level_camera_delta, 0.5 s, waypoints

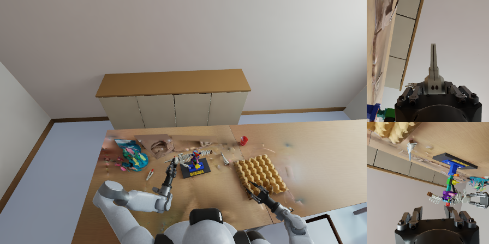R 376 1076 416, -64 12 76, -72 26 -65, 47. L -81 1102 603, 28 -15 95, -33 -94 -5, 38. Camera 1290, -2 75 66, 100 2 0

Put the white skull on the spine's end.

R500500500500500500501 L499500501484505498462
